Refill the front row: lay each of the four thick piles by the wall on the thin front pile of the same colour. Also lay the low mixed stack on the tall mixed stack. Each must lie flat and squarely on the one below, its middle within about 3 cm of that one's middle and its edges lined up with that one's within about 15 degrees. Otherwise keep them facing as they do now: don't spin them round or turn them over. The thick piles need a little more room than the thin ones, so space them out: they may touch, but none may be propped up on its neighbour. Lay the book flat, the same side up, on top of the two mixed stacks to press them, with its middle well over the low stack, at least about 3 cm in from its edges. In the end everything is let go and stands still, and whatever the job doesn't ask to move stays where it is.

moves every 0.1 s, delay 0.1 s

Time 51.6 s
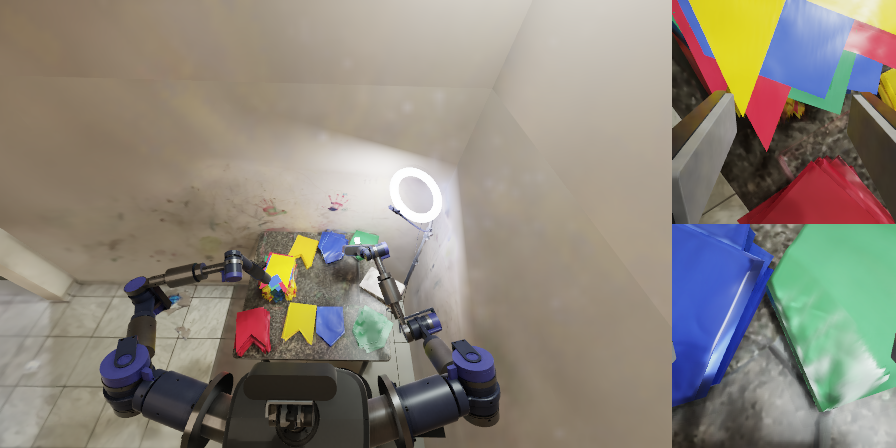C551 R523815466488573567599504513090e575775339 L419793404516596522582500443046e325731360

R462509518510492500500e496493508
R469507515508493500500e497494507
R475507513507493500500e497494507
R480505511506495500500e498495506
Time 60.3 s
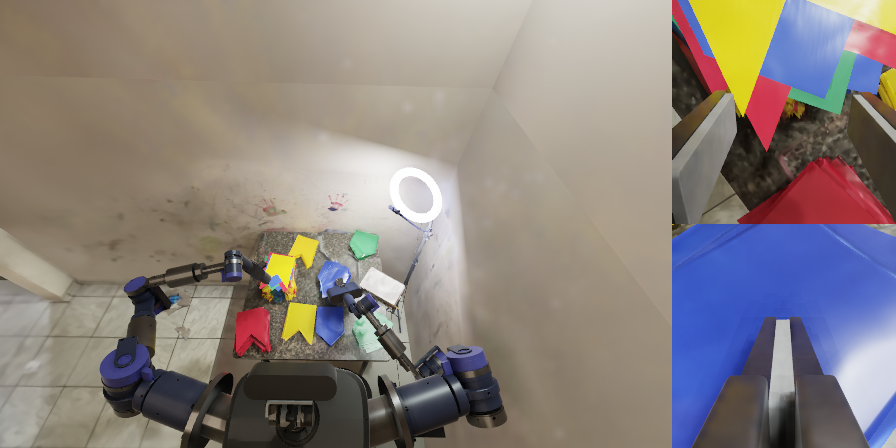C551 R504827419476559577595500530000e587795300 L419793404516596522582500443046e325731360

R501479499
R500477500
R500477501
R500487501
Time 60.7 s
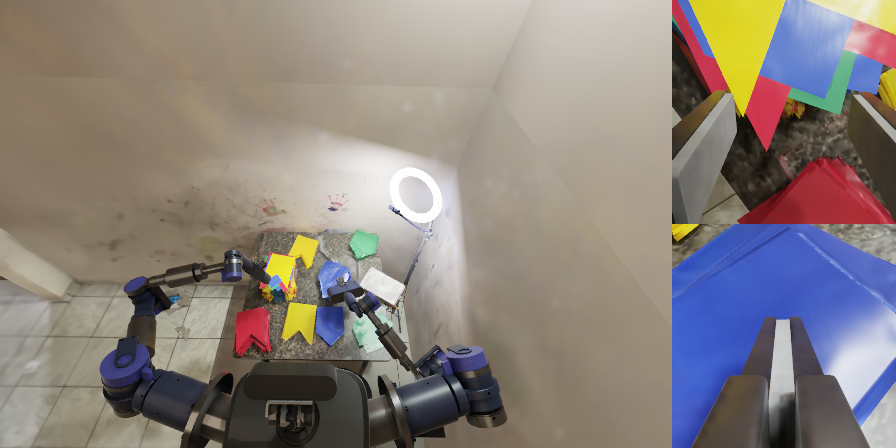C551 R505820417477561576595500530000e587795301 L419793404516596522582500443046e325731360

R500497500
hold
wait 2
R503499503500502501500e498500501
R510495512498507504500e493498505
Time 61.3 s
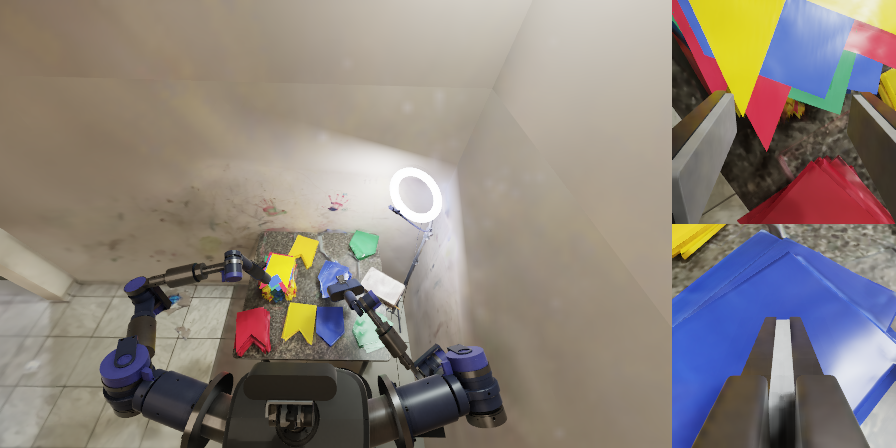C551 R505817418476560577596500529000e586794303 L419793404516596522582500443046e325731360

R519491522495514508500e486497509
R528488531493520512500e480495513
R534487533490525516500e476493516
R539488532488529519500e472490519
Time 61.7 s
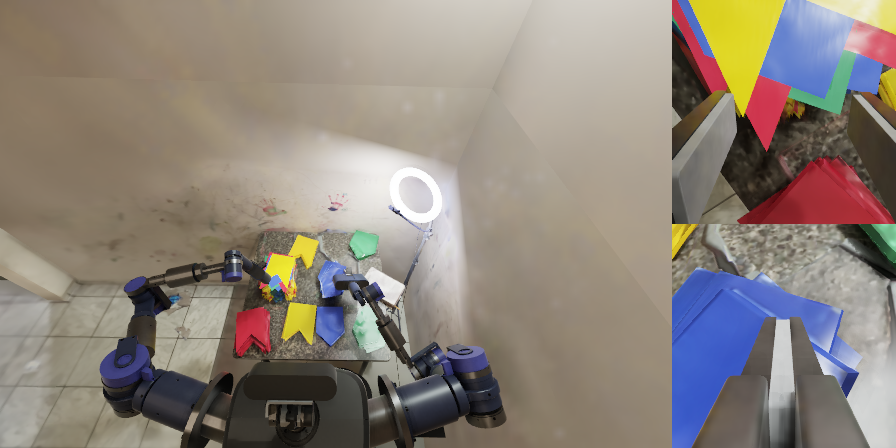C551 R518813430488565575598520499000e579792307 L419793404516596522582500443046e325731360

R540491528487532522500e469488520
R538496521484534524500e467485521
R532500512482535526500e466482522
R524503503481536527500e466481520
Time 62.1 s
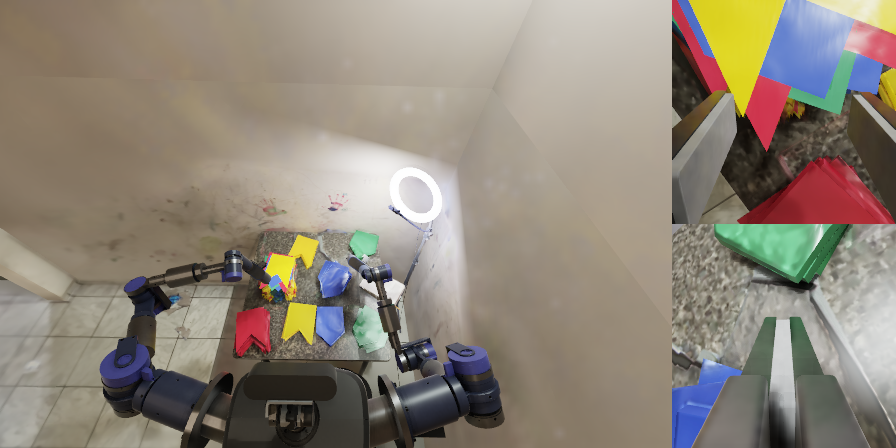C551 R534812438497577564575543451000e568787315 L419793404516596522582500443046e325731360

R514508493480535526500e467479519
R504510486478533526500e470478517
R494509480477530524500e472477517
R486507477478527522500e474478514
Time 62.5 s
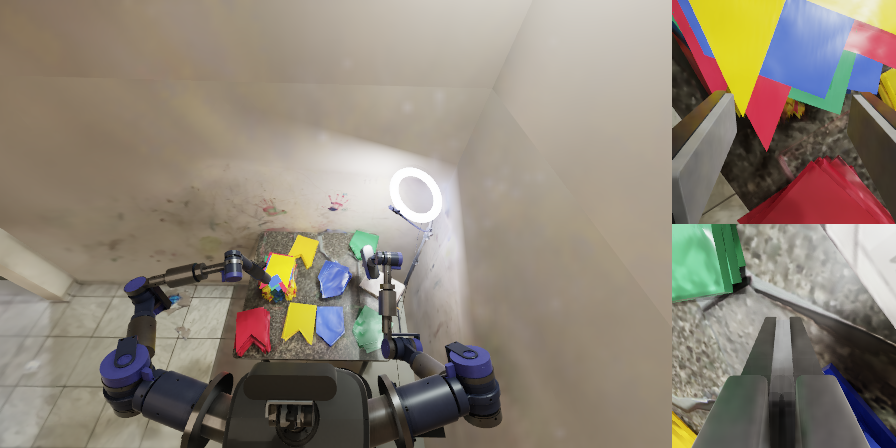C551 R539816433488593536511537408000e553777324 L419793404516596522582500443046e325731360

R480505475479523519500e477480511
R479502476481518516500e481482509
R479500479484514513500e485485507
R484500484488510509500e490490505
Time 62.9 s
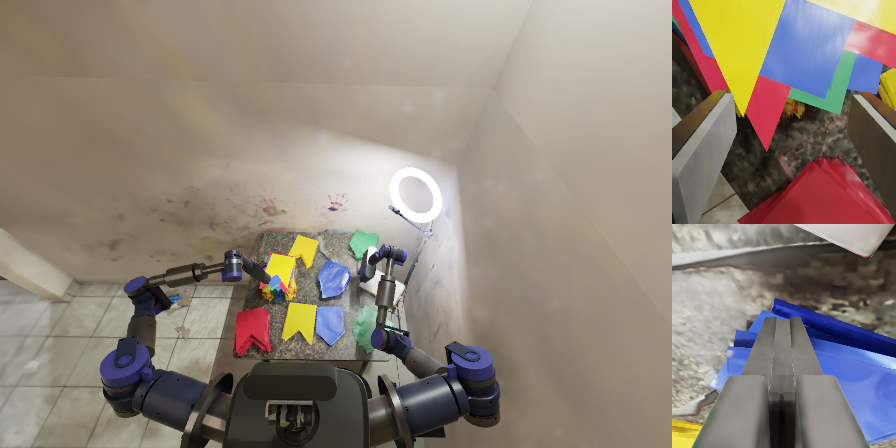C551 R531818424473595517479511403000e545770328 L419793404516596522582500443046e325731360

R490499491493506505500e494494503
R496499497498502502500e498498501
hold
hold
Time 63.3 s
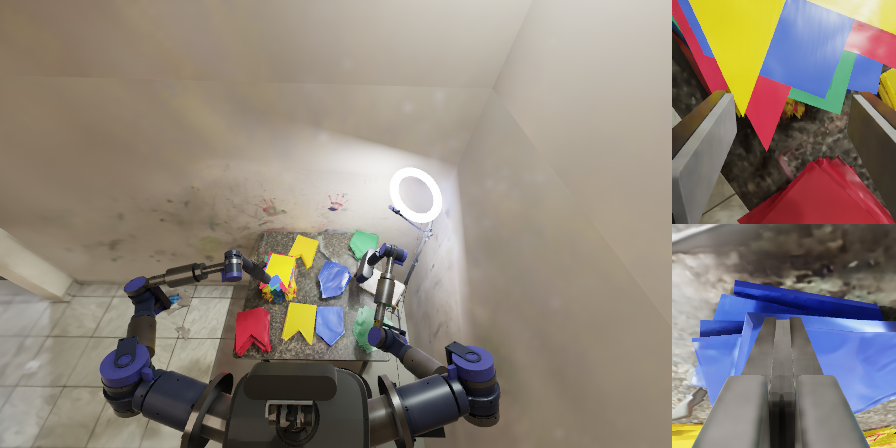C551 R528818420468594511471501404000e543768329 L419793404516596522582500443046e327732360

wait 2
L503499504e504501502
L513498515502498498500e512506505
L527498527503495496500e524513508
L539498536503493494500e536520510
L548500541503491492500e545524509
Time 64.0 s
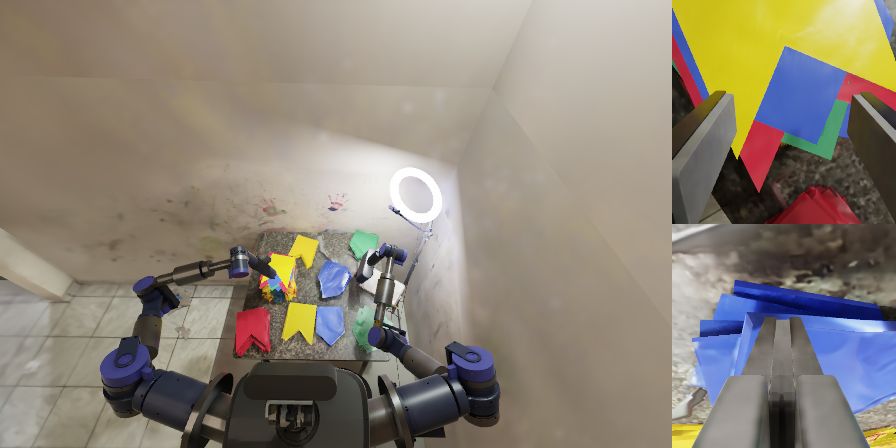C551 R528818420468594511471501404000e543768329 L429792415519595526586497449046e336736362

L552504541502490491500e552527507
L554509538501489491500e558528504
L555516531499488492500e563528499
L554523521496488494500e566527495
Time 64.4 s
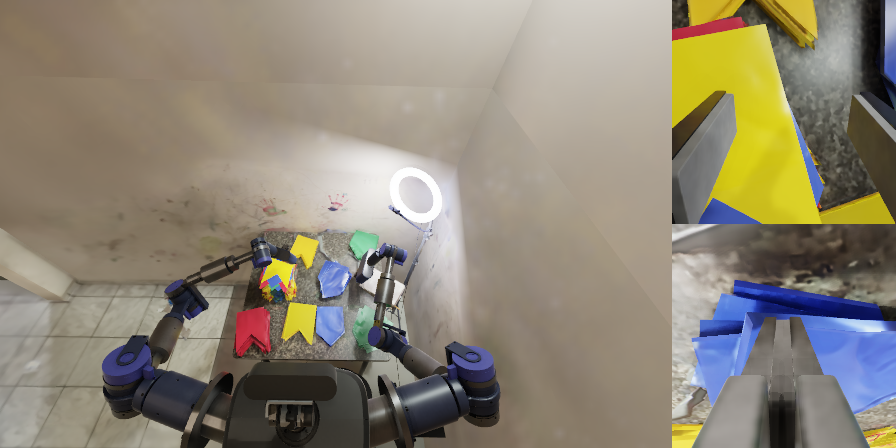C551 R528818420468594511471501404000e543768329 L451795432526591532593486465046e359747363

L550530510494489495500e564524490
L546535499493491496500e558521485
L540536492493492498500e552517484
L533533487494494499500e543513484
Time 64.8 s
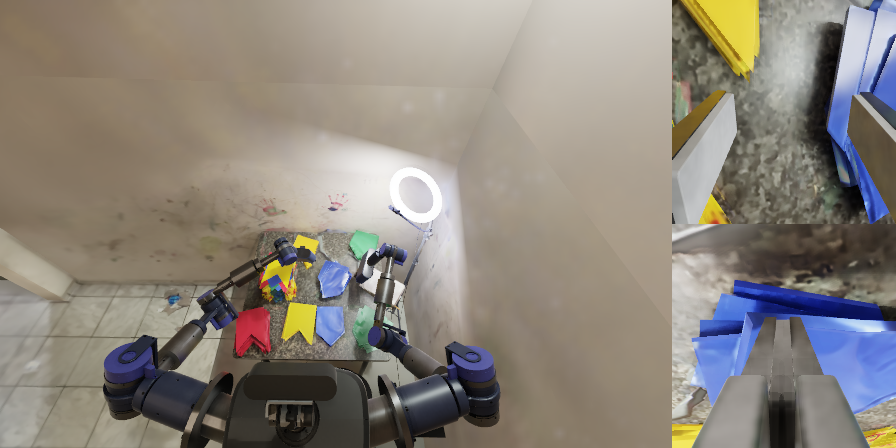C551 R528818420468594511471501404000e543768329 L468807434526592528596479480046e381756360

L525526486495496500500e531509487
L515516490497498500500e518505492
L506505496e507502497
hold
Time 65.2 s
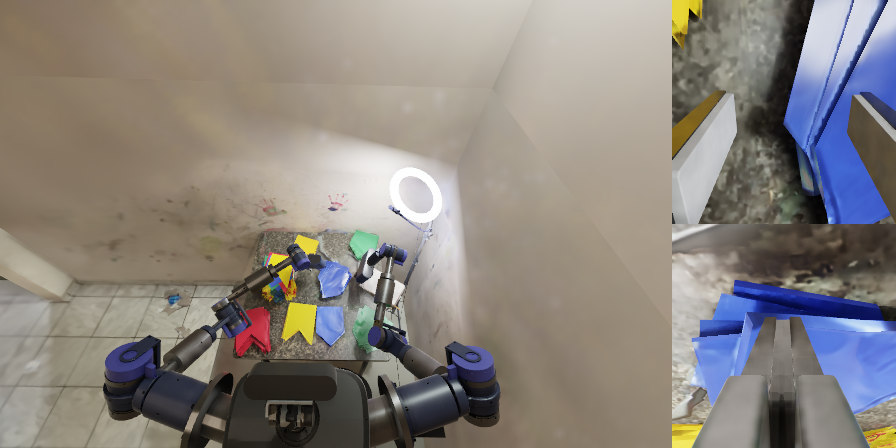C551 R528818420468594511471501404000e543768329 L477817429525594524596478486046e393759355

hold
hold
hold
R500500500500500500540 L500500500500500500460
R501500500500500500540 L500500500500500500460
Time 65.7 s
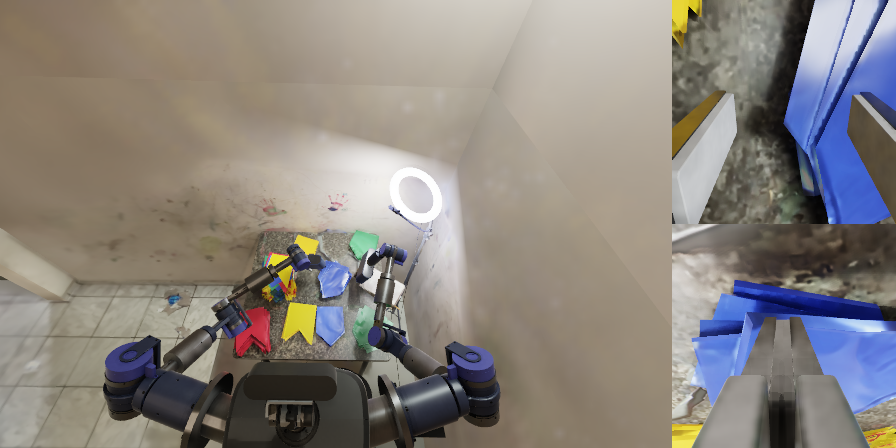C551 R528818420468594511471501404016e543768329 L477817429525594524596477486027e393759355

R501500500500500500534 L500500500500500500473
R500500500500500500512 L500500500500500500492
hold
hold
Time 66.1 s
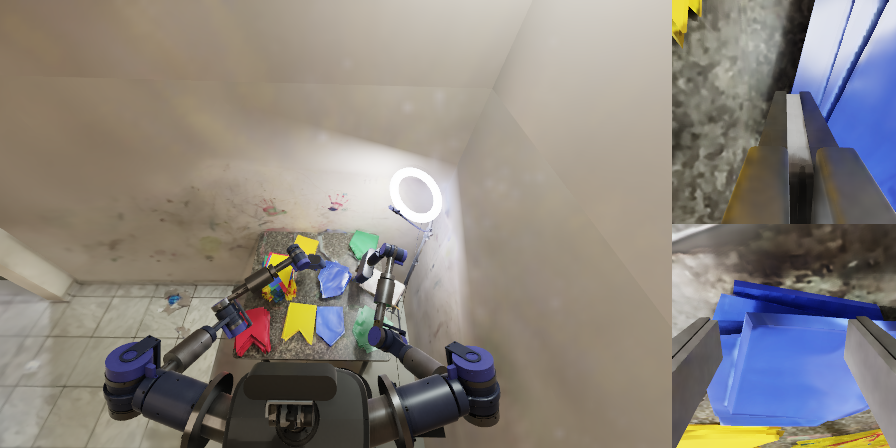C551 R528818420468594510471501404050e543768329 L477817429525594524596478486000e393759355

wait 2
R498503497500503499500 L500502503501502500500
R497505495500506499500 L500505505502504501500
R497506494499507500500e506511490 L500505506502504501500
R497505494499507499500e511514491 L500505506502504501500
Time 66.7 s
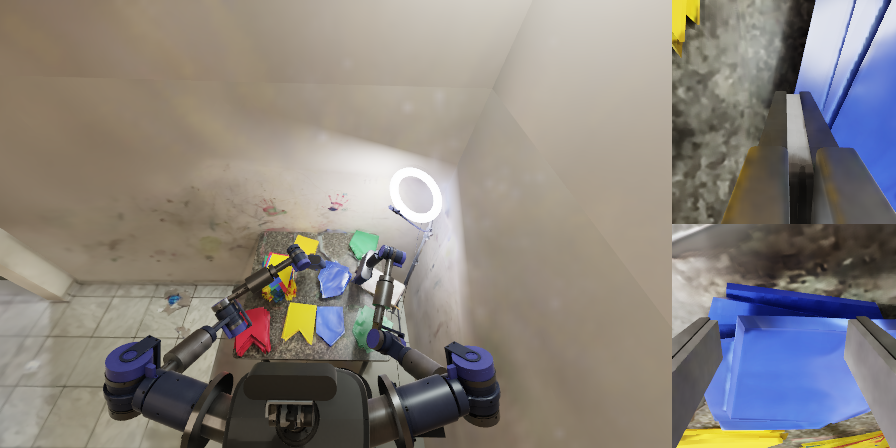C551 R526819419468594512466500406050e542769327 L478818431526594524596478483000e393759355

R499507494500506498500 L500505505503504501500
R498507494500506499500 L500505505503504501500
R497507494500505500500 L500507504502504501500
R497508495500504500500e514513493 L500508504501503500500
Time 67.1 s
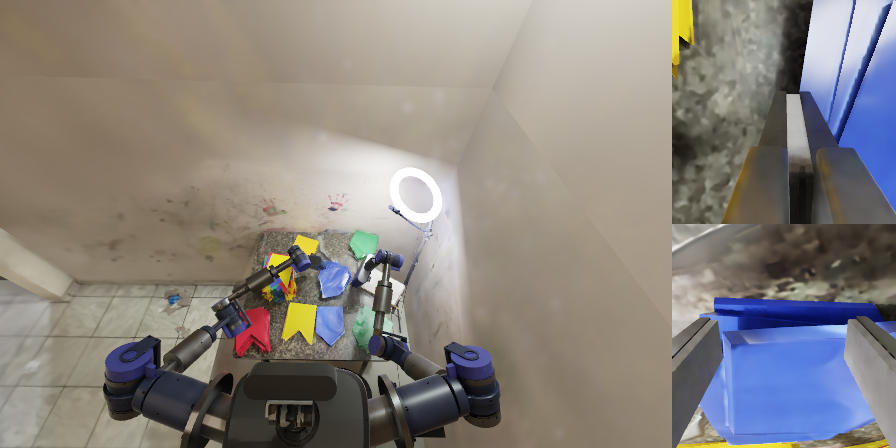C551 R526822417471595514457500410050e544773323 L478820433526593526595480475000e393759355

R498508497e521514498 L500508503
R501509499 L500508501
R501510500 L500509500
R500509500 L500509500
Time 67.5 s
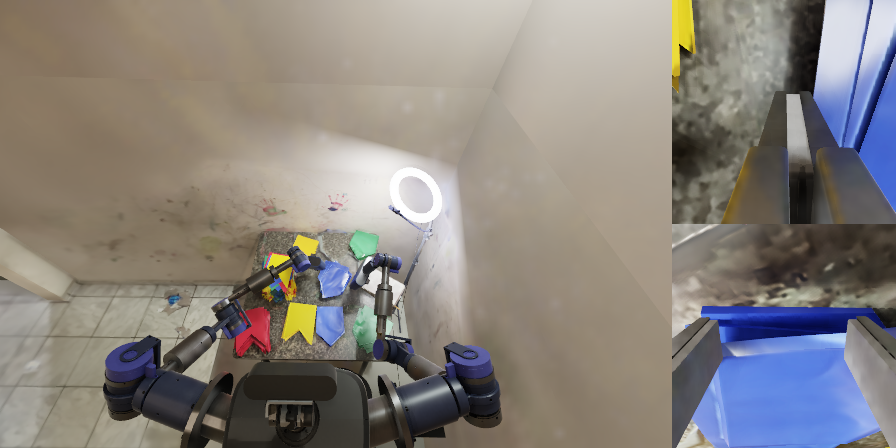C551 R524825415472595515454501411050e548777320 L478824434527593527595480474000e393760354

R501509500e516508500 L500509499
R501508500e519509501 L500509500
R502505500 L500505500e497498503
R500505500 L500504500e496497503
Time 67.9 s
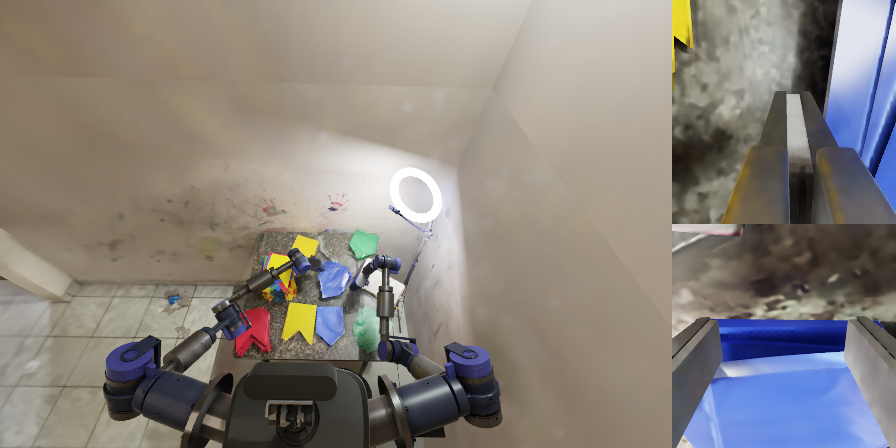C551 R524828415471595515454501411050e552779320 L478828433527593526594480474000e393760354

R500506500 L500506500
R500506500e513505501 L501505500
R500505500e515506502 L500505500
R502506501 L500505500
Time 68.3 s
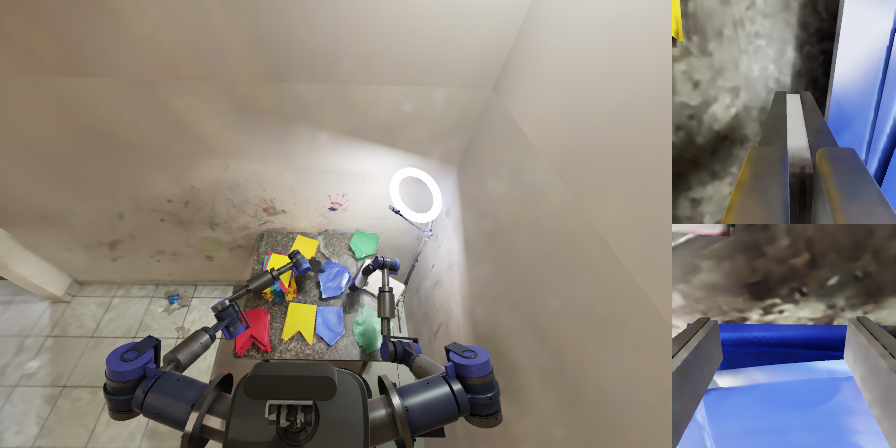C551 R524831415471595515454501411050e555780320 L478830434527593526594481473000e393760354

R501505500 L500504500
R500504500 L500504500
R500504500 L500504500
R500503500e510503501 L500503500
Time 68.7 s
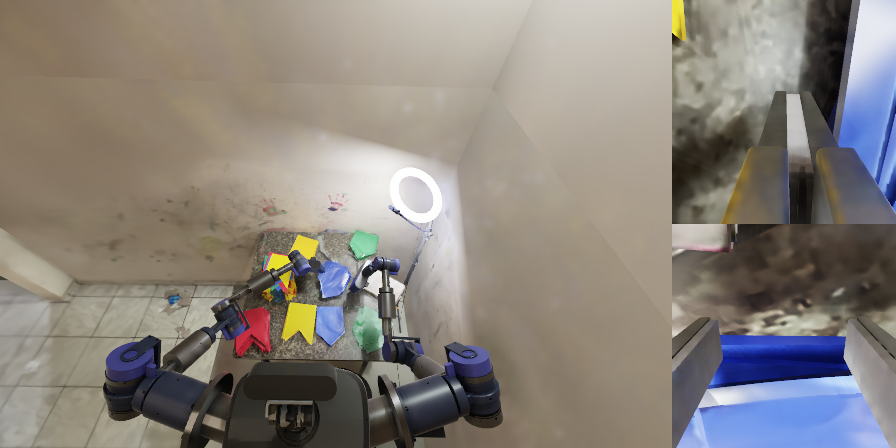C551 R524832416471595515454501411050e557781320 L477832434526593526595480474000e393760354

R500503500e512504502 L500503500
R501503500 L500503500
R500503500 L500503500
R500502500 L500502500
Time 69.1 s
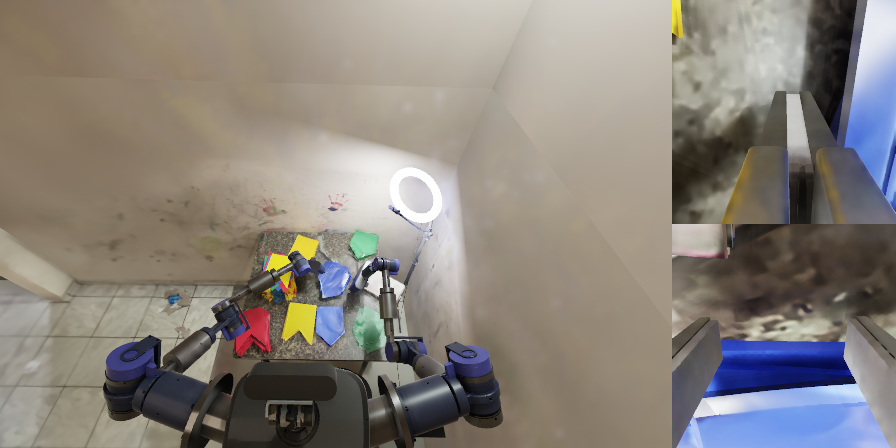C551 R524834416471595515454501411050e559782320 L477833434526593526595480474000e393761353

R501502500 L500501500
R500502500 L500502500
R500502500e508502502 L500502500
R500502500e509502502 L501502499
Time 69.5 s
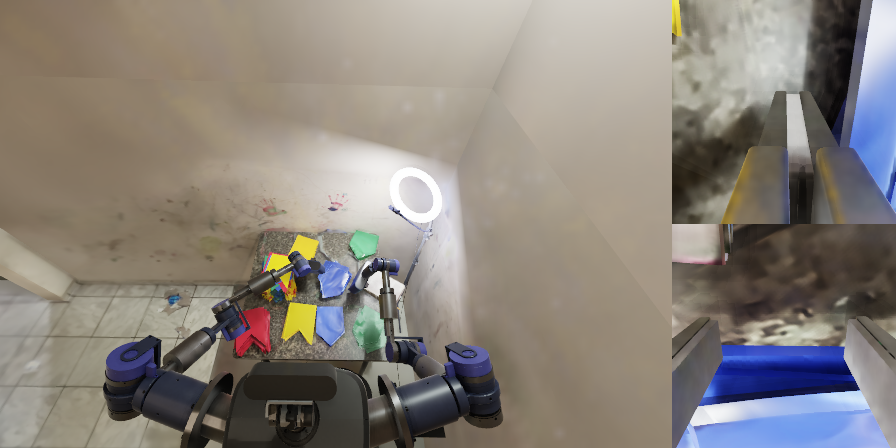C551 R524834416471595515454501411050e560782320 L477834434526593526595480474000e393761353

R501503500 L501503500
R500503500 L500502500e497497503
R500502500 L500502500e496497503
R500502500 L500502501
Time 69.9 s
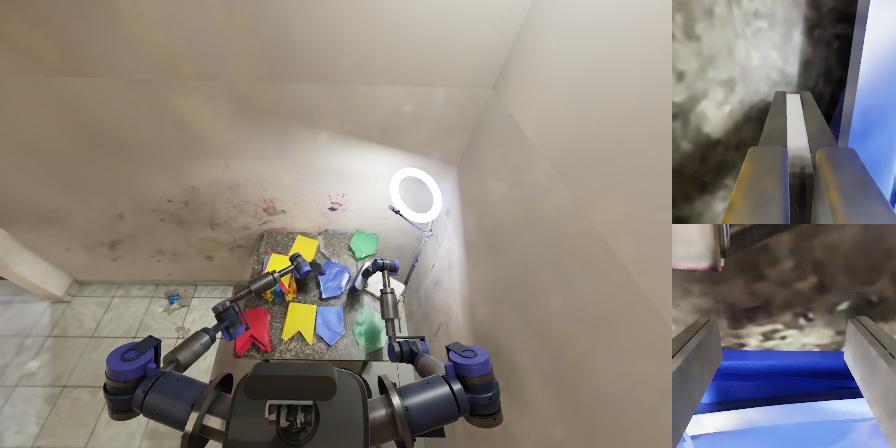C551 R524835416471595515454501411050e562783320 L478836433526593526594481473000e393761353

R500502500 L500502500
hold
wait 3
R499500501 L501499500
R498500501 L502499499
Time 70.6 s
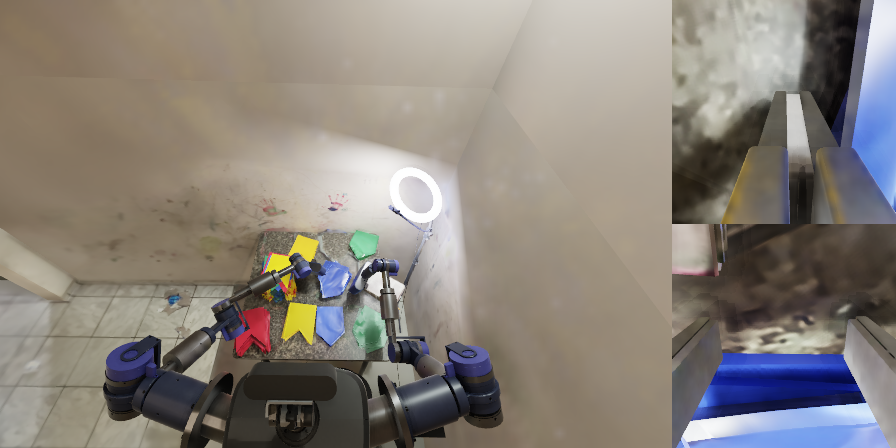C551 R524836415471595515454501411050e562783320 L478836433527593526594481473000e393761353

R498500501 L503500499
R498500501 L502500500
R498500501 L502500499
R498500501 L503499499
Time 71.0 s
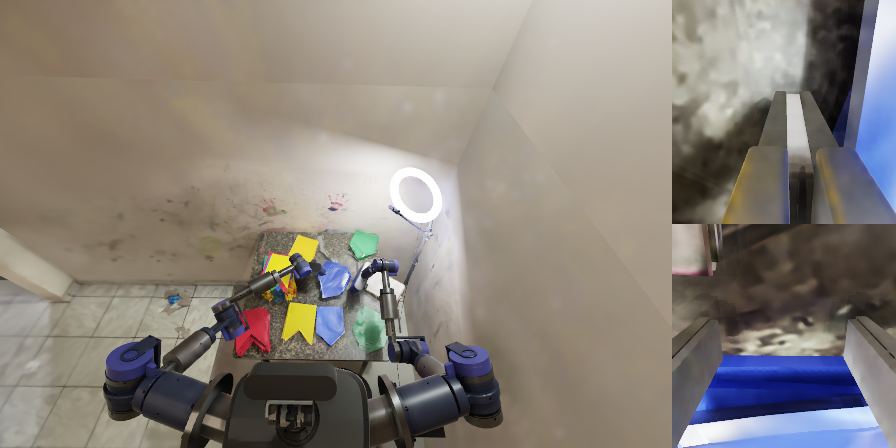C551 R524837416471595515454500411050e562783320 L478836433526593526594481473000e393760353

R497500501 L502499499
R497500501 L502499499
R498499501e506501503 L503500500
R498500501e507501503 L503500499
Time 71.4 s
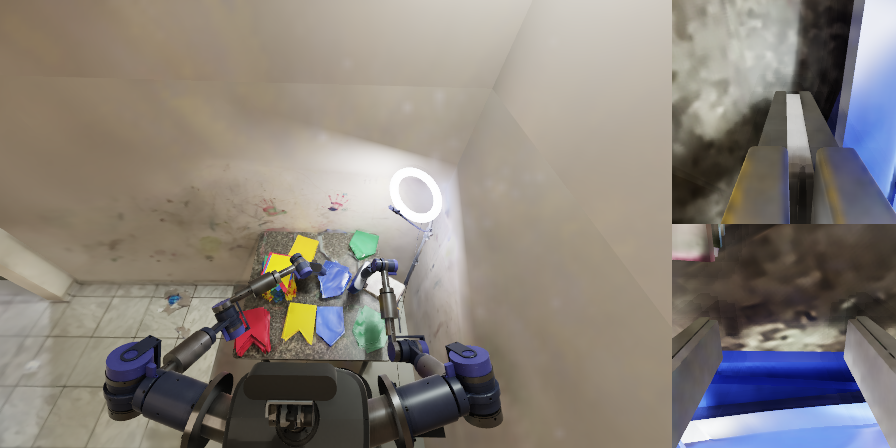C551 R522836416471595515455500411050e562782321 L479836433526593526594481474000e394760353

R499500501 L502499499
R498500501 L502499500
R498500501 L502500499
R498499501 L502500499
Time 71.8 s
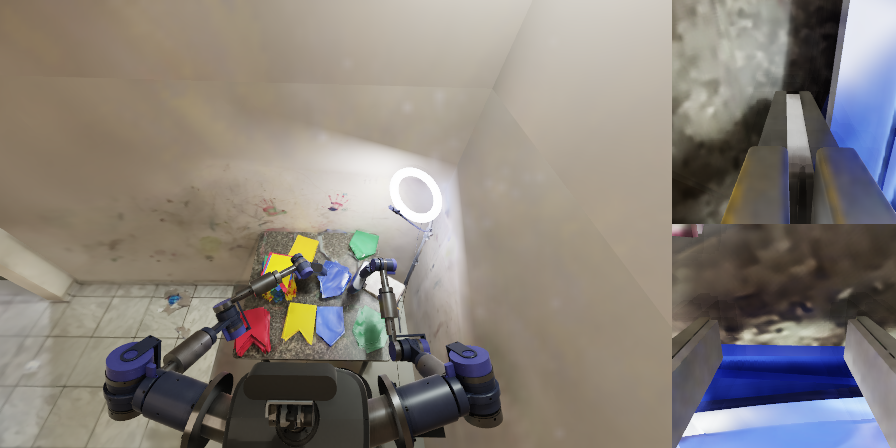C551 R522837416472595515454500411050e563782322 L480836432526593526594481474000e394760353

R497499501 L503500499e499496503
R497500501 L503499499e499496504
R498500501 L502499500
R498499501 L502500500
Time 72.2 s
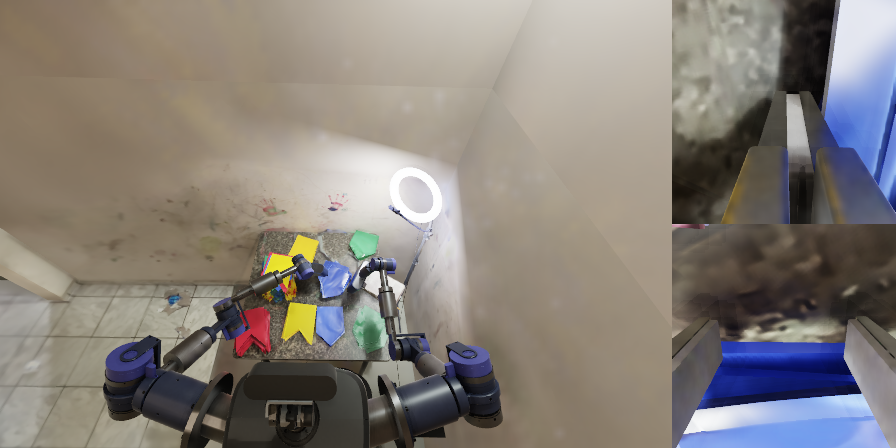C551 R522837417472595515454501411050e563782322 L481836432526593526595481473000e395759354

R497500501 L503499499
R497500501 L503499499
R497499501e505500503 L502499500
R498499501e506500503 L503499499
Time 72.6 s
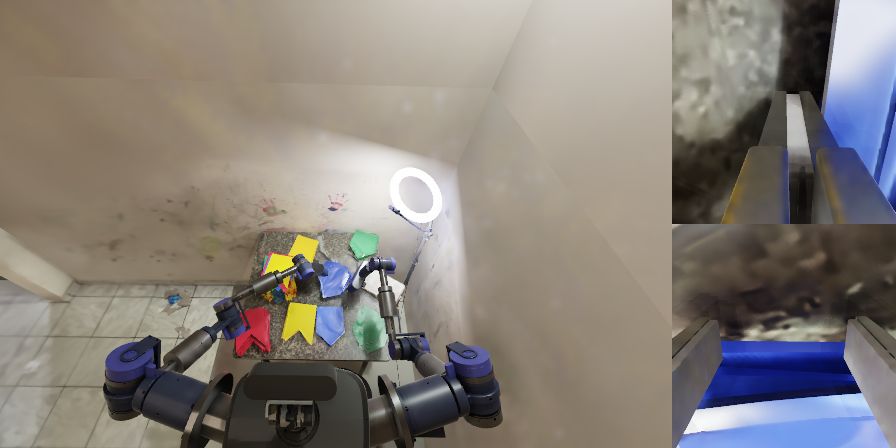C551 R522837417472595515454501411050e563782323 L481836432525593526595481474000e395759354

R498500501 L503500499
R497500502 L503500499
R497499502 L503499499
R497499501 L503499499
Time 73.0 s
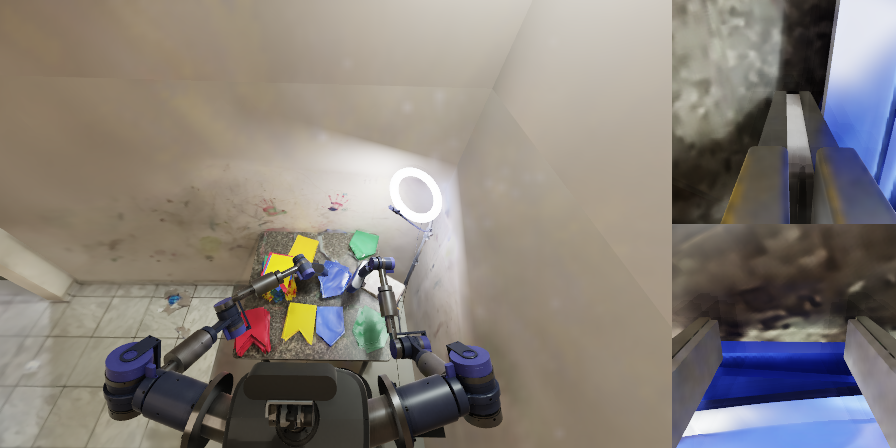C551 R521837417473595515454501411050e564782324 L481836432525593526595482474000e396759354

R500500500 L500500500
hold
hold
hold
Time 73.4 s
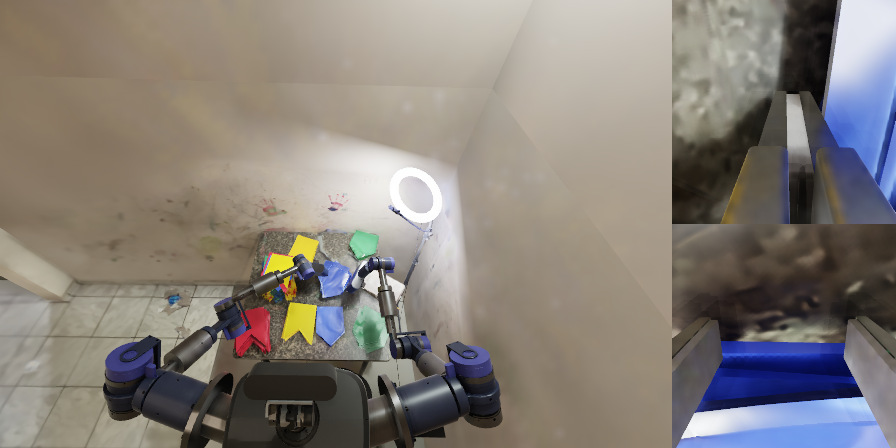C551 R521837417473595514454501411050e564782324 L481836432525593526595482474000e396759354

L502499500
R497499501 L504498499
R495498501 L505498498
R495497502 L506498498
R495497502 L506497498500501500500
R496489501 L505489498
R497481501 L504481499
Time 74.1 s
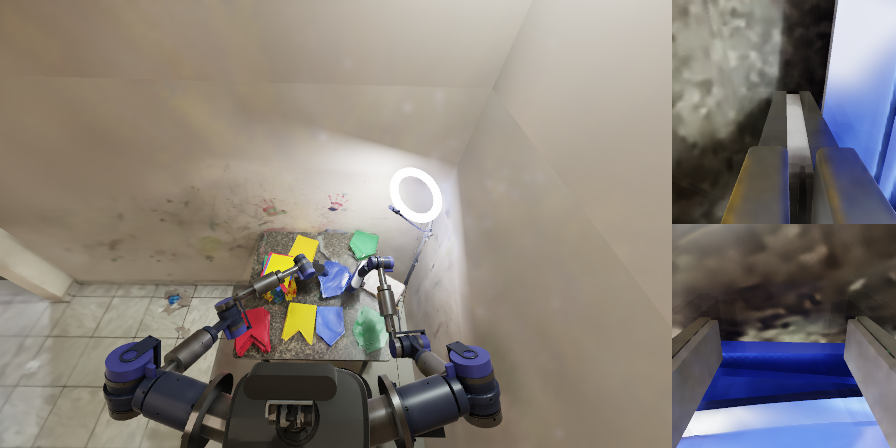C551 R521837417474596514455501411050e563781324 L481836432523594526595484473000e396758354

R497479501 L504479498500499499500
R497479500 L504479496
R498482497500499501500 L503482492500496499500
R498485494500496501500 L503486488500494499500
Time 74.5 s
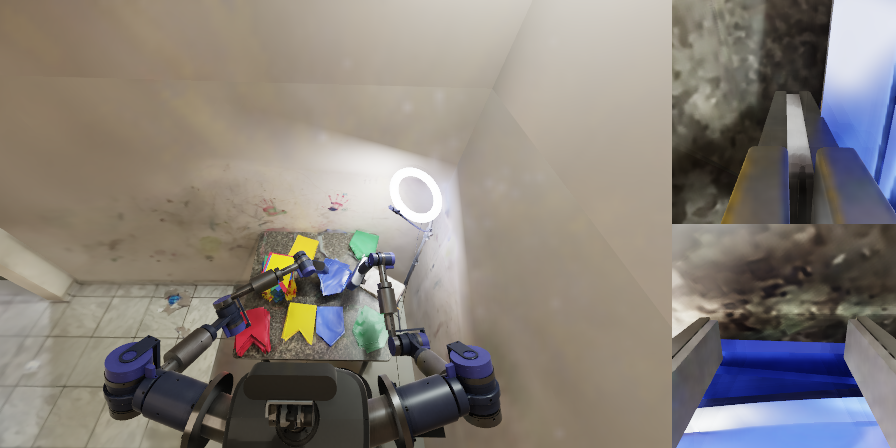C551 R521829417474596514456501410050e563780326 L481827431522594527595485475000e395757356

R497491496 L504492490500497499500e493501501
R497496499 L503497495e495499502
R497497499 L503498497
R497497500e505501502 L504498496
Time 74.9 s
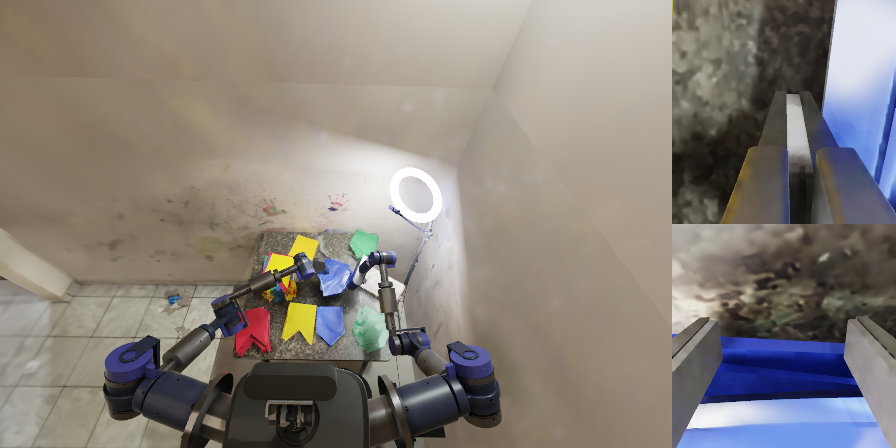C551 R521826415474596513459501409050e563780326 L481824428521593528596484478000e393757356

R497498500500500501500e506500503 L504498497
R498499500 L504499498
R497499500 L504499499
R497498501 L504499499
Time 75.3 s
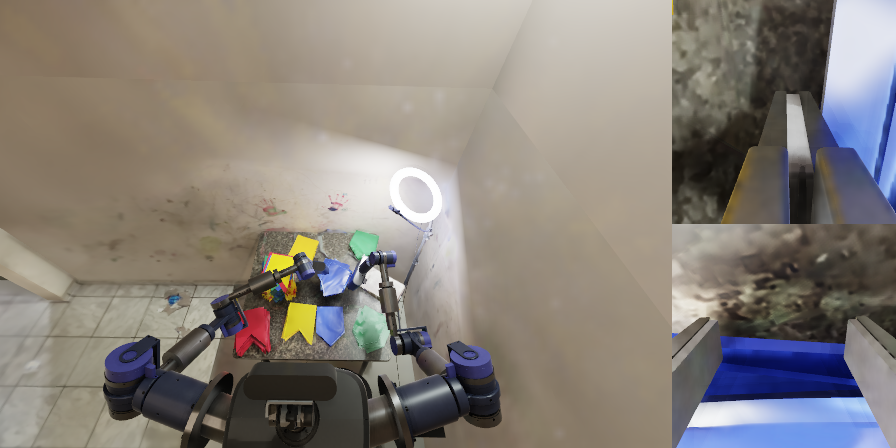C551 R521826415473596513460501408050e565781326 L481824428522593529596484478000e392758356

R497498501 L504499499
R497499500 L504498499
R497499500 L504499499
R497498501 L503499499
R497499501 L504499498
R497499501 L504499498
R497498501 L503499499
R497498500 L504499499
R497499500 L504499499
R497499501 L504498499
R497497497500500501500 L503497493500497499500
R498496492500498501500 L502497487500496499500
R498497494 L503498490
R497498495500499501500 L503499491500498499500
R497497492500498501500 L503498487500497498500
